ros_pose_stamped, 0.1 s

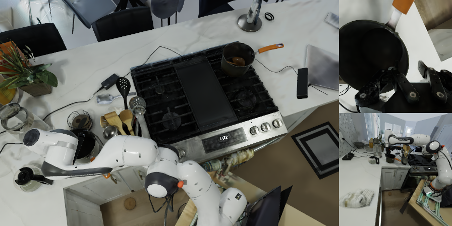R 731 150 109, 1 -7 -100, -33 94 -7, 44. Camera 138 176 1236, 25 -39 -89, -85 -53 0
pose: {position: {x: 0.7308, y: 0.1499, z: 0.1090}, orientation: {x: 0.165, y: -0.986, z: 0.036, w: 0.002}}
gripper: {position: 0.0441}

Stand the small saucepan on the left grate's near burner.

pose: {position: {x: 0.7287, y: 0.1433, z: 0.0948}, orientation: {x: 0.151, y: -0.988, z: 0.041, w: -0.006}}
gripper: {position: 0.0440}
